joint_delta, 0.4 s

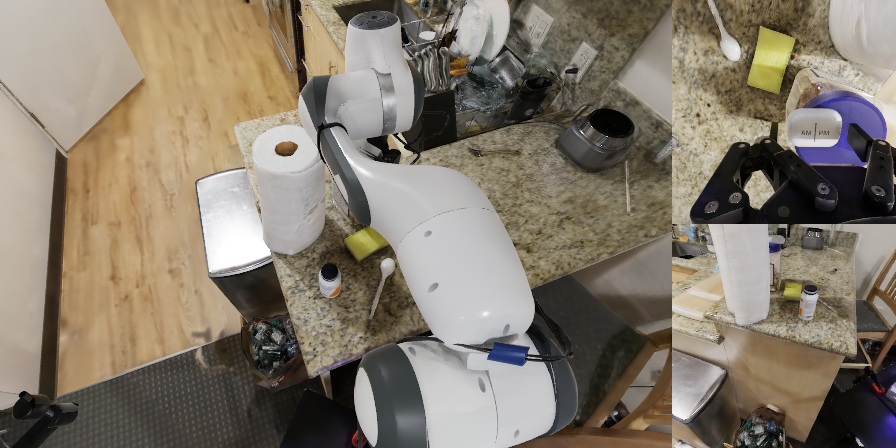R joints 14 25 20 -72 -11 97 50, 612 320 196, 5 -2 -100, 30 95 0, 76. Camera 102 179 804, 49 21 -85, 39 -92 0

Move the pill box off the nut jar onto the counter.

R500500500500500500500446
